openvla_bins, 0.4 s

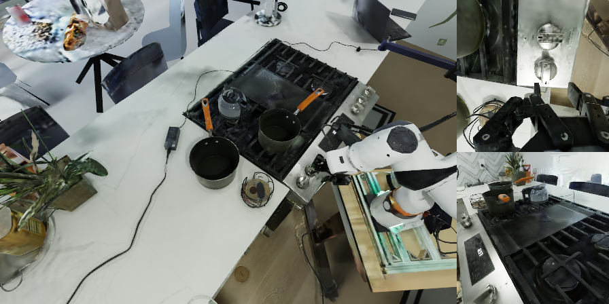R 331 86 854, -21 34 92, 78 62 -5, 44. Camera 893, 0 -51 -86

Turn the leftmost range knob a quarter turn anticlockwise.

128 128 128 129 128 127 127
